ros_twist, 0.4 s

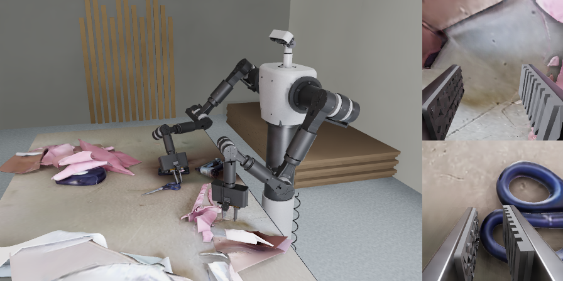R 554 -67 21, -8 57 -82, 99 15 1, 17. L 473 419 76, -3 -2 -100, 68 -73 0, 41. Camera 985 1618 874, -32 -88 -34, -94 34 0

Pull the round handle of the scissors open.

right_twist: {linear: {x: 0.000, y: 0.000, z: 0.000}, angular: {x: 0.00, y: 0.00, z: 0.00}}
right_gripper: {position: 0.000}
left_twist: {linear: {x: 0.018, y: -0.080, z: 0.118}, angular: {x: 0.00, y: -0.02, z: -0.01}}
left_gripper: {position: 0.039}
